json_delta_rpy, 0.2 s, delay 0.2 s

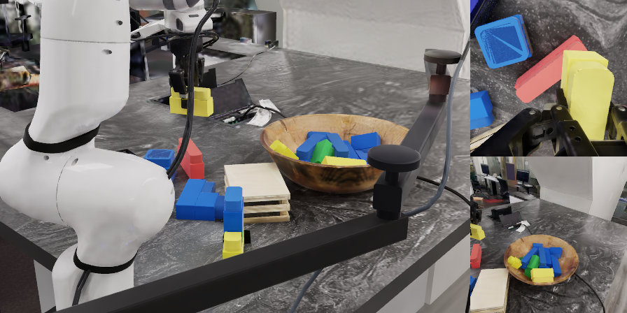R 555 252 160, 2 -1 -100, 98 21 2, 32. Camera -504 -577 558, 77 51 -37, 55 -83 -1

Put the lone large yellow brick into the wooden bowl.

{"arm": {"position": {"x": 11.2, "y": -24.4, "z": 0.1}, "rotation": {"roll": 0.2, "pitch": 0.1, "yaw": 0.7}, "grip": 0.00}}
